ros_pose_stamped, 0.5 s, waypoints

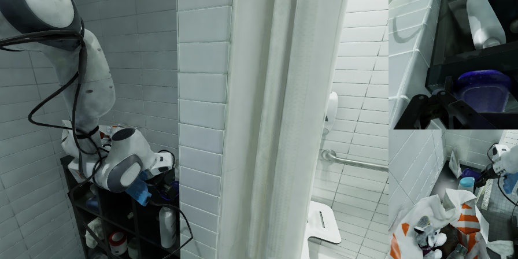R 523 -197 10, 39 -22 -90, 50 87 0, 70. Camera -66 -422 502, 93 19 -33, 20 -98 1
pose: {position: {x: 0.5230, y: -0.1975, z: 0.0096}, orientation: {x: 0.251, y: 0.941, z: -0.058, w: 0.221}}
gripper: {position: 0.0699}

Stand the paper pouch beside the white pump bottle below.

pose: {position: {x: 0.5200, y: -0.1957, z: 0.0083}, orientation: {x: 0.252, y: 0.941, z: -0.058, w: 0.217}}
gripper: {position: 0.0802}
